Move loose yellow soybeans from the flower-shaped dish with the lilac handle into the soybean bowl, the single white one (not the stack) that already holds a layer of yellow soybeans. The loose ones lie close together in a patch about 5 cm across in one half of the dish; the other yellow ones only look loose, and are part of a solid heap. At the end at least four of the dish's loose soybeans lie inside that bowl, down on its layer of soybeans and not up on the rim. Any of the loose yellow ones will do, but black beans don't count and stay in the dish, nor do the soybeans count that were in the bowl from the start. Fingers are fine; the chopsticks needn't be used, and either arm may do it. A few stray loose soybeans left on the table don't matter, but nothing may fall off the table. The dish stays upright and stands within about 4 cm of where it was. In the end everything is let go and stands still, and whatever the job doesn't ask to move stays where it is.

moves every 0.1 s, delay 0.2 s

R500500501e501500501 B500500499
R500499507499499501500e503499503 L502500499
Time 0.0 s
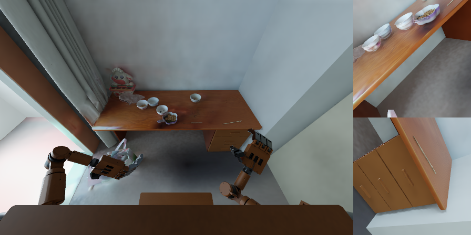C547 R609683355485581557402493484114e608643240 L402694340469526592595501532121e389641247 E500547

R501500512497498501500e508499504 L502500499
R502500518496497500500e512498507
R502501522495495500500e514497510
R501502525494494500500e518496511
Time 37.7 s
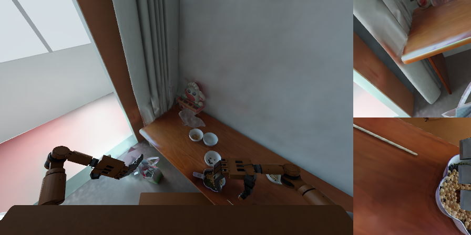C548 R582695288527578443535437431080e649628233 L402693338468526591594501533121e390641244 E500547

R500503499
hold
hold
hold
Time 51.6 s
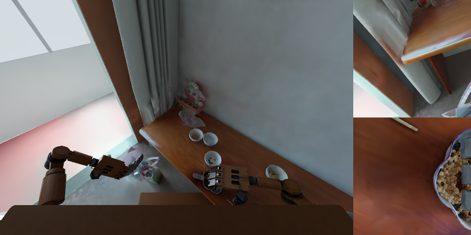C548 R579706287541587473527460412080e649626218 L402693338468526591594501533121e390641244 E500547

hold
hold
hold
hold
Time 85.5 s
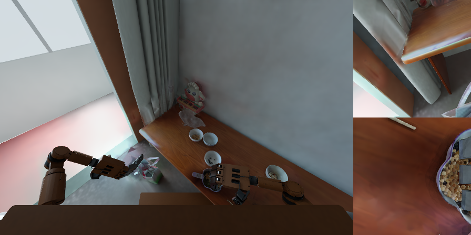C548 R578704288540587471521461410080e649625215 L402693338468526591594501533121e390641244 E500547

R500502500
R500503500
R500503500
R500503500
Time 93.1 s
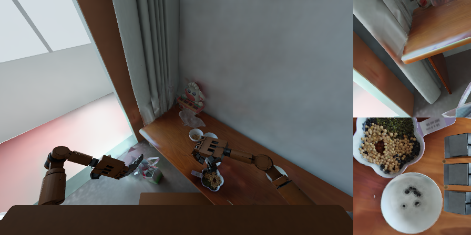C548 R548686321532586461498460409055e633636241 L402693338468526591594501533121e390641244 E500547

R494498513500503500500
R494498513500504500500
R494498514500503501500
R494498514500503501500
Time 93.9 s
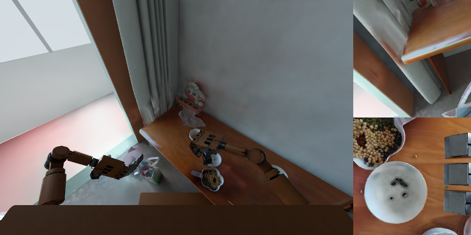C548 R544685333527587459490460409055e627637247 L402693338468526591594501533121e390641244 E500547

R495499513500503501500
R495499514500503500500
R496499514500503500500
R496499514500503500500
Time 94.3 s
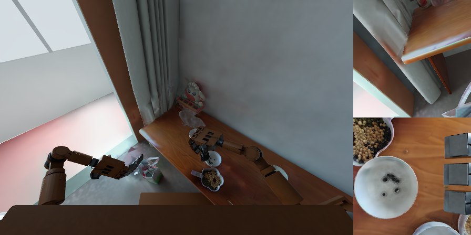C548 R542685338525587458486460410055e623638250 L402693338468526591594501533121e390641244 E500547

R496500514500503501500
R496500514500503501500
R495500513500503500500
R496500513501503500500
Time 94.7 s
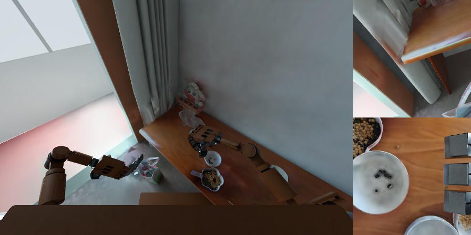C548 R541685344522587456482459410055e620638253 L402693338468526591594501533121e390641244 E500547

R496500514500503500500
R496500514500503500500
R496500514500503501500
R496500514500503501500
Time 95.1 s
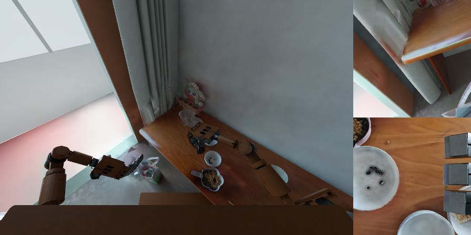C548 R539685350520587456478460411055e616638256 L402693338468526591594501533121e390641244 E500547

R496500514500503500500
R497501514500503500500
R497501514500503501500
R496500514500503501500
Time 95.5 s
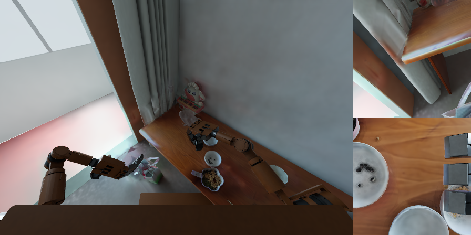C548 R537685355517587455475459412055e612637259 L402693338468526591594501533121e390641244 E500547

R496500514501503500500
R496500514501503500500
R497502514500503500500
R497501514500503501500
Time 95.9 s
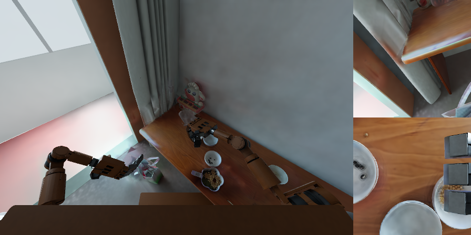C548 R536686360515588455471460413055e609637262 L402693338468526591594501533121e390641244 E500547

R497501514500503501500
R497501514500503500500
R497501514500503500500
R497501513500503501500
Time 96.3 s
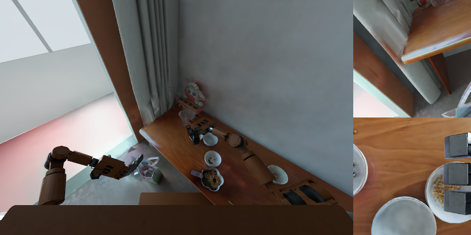C548 R535687367512588454467460415055e606636266 L402693338468526591594501533121e390641244 E500547

R498501509
R499501508500502500500
R499502509
R499502509500502500500
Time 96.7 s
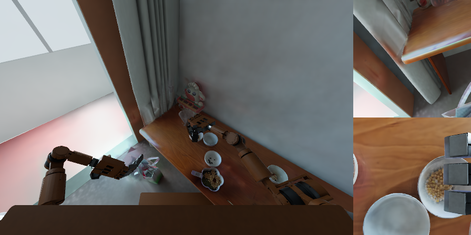C548 R534687371510588453464459416055e603635269 L402693338468526591594501533121e390641244 E500547

R500501508
R499501507500501500500
R499502507500501500500
R499501506500502501500
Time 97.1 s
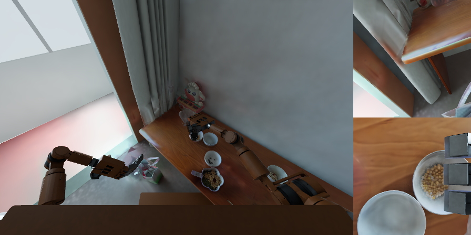C548 R535688375509588453462459417056e602634270 L402693338468526591594501533121e390641244 E500547

R499501506
R500501505
R500500505
R499501504501501500500
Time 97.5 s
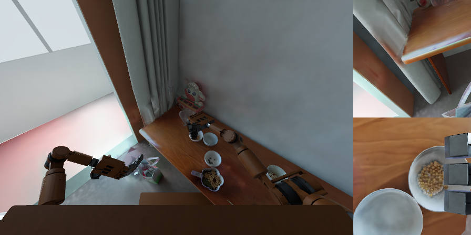C548 R534689378507588453461459418056e601633272 L402693338468526591594501533121e390641244 E500547

R499501504
R500500503
R500501502
R500501503500501500500
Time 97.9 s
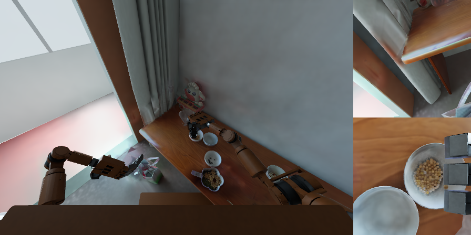C548 R534689379507588453460459418056e600632273 L402693338468526591594501533121e390641244 E500547

R500500503
R499500503
R499500503
R499500502500501500500
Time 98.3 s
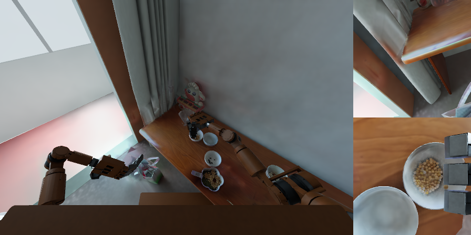C548 R534690380506588453459459418056e600632274 L402693338468526591594501533121e390641244 E500547

R499500503
R500501503
R500501503499501501500
R500500502
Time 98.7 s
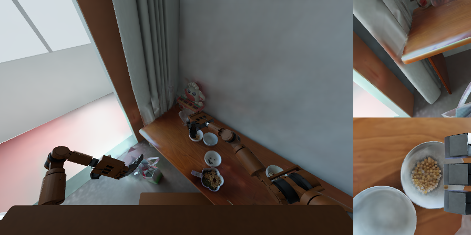C548 R534690381506588453459459418056e599632275 L402693338468526591594501533121e390641244 E500547

hold
hold
hold
hold
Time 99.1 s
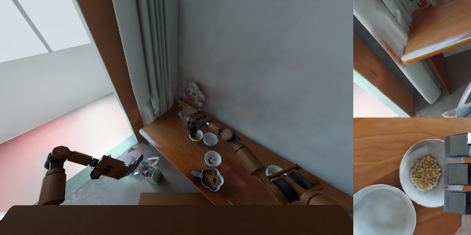C548 R534690382506588453458459419056e599631275 L402693338468526591594501533121e390641244 E500547

R500501498499500503500
R500503496498500506500
R500503496497500507500
R501503496497501507500
R500501497498501506500
R500501498498500505500
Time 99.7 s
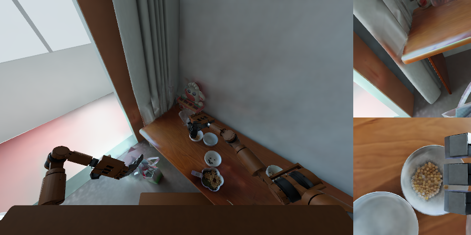C548 R533690380497587450463453420056e601631275 L402693338468526591594501533121e390641244 E500547

R501503497498500506500
R502502498498500506500
R501501498497501506500
R501502498498501505500
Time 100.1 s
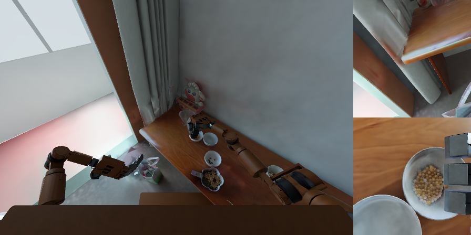C548 R534692379492585448466449421056e602632275 L402693338468526591594501533121e390641244 E500547

R501502499498500505500
R500501499498500504500
R499502499
R499502500
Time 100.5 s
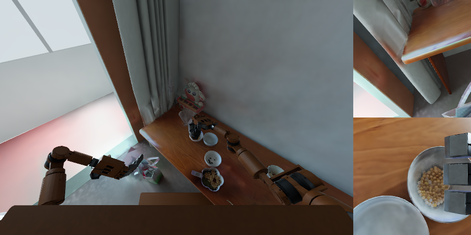C548 R535693378486582445469444424056e602632275 L402693338468526591594501533121e390641244 E500547

R500502499
R500502499
R500503500
R500503500
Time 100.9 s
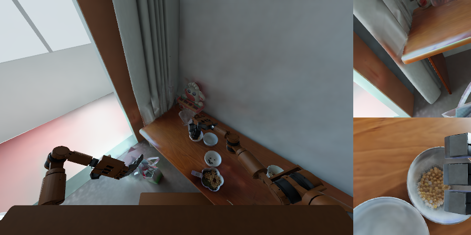C548 R535694379486583445469444423056e601632275 L402693338468526591594501533121e390641244 E500547

R500503499
hold
hold
hold
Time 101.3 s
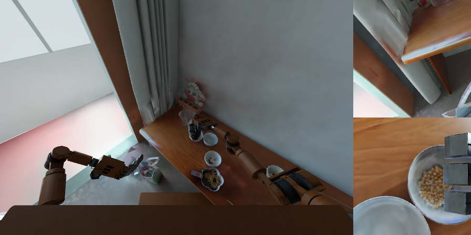C548 R535695378486582445469444423056e600632274 L402693338468526591594501533121e390641244 E500547

hold
R502498497
R504496495
R503497496
R504499496
R504499495
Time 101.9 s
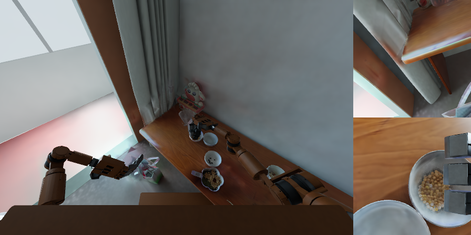C548 R535693377484582445470443423056e602632273 L402693338468526591594501533121e390641244 E500547

R504499495
R503499496
R503499496500500499512
R503500496500500499512
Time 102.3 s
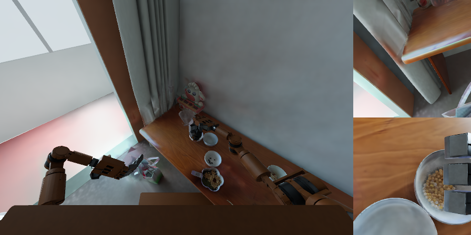C548 R537692375484582445470443423056e605633271 L402693338468526591594501533121e390641244 E500547

R503500497
R502500497
R502499498
R502500498
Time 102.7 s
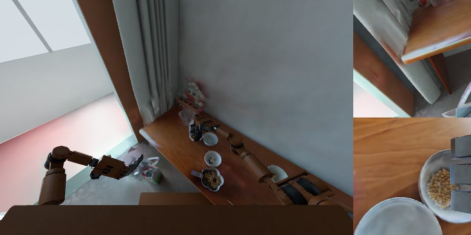C548 R538692374485582445469444423067e606634270 L402693338468526591594501533121e390641244 E500547

R502500498
R502500498500500500507
R502500498500500500507
R501500497
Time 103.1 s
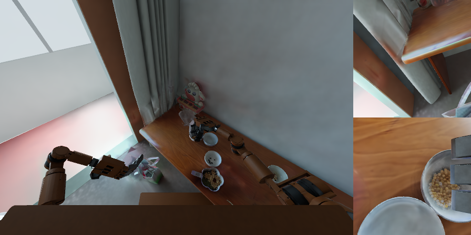C548 R538692373485582445469444423072e608634269 L402693338468526591594501533121e390641244 E500547

R501499498
R502499498
R500500500
R500500500
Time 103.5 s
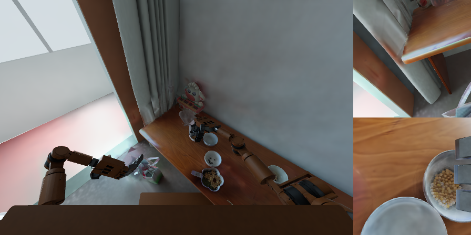C548 R539691372485582445469444423073e608634269 L402693338468526591594501533121e390641244 E500547

hold
hold
hold
hold
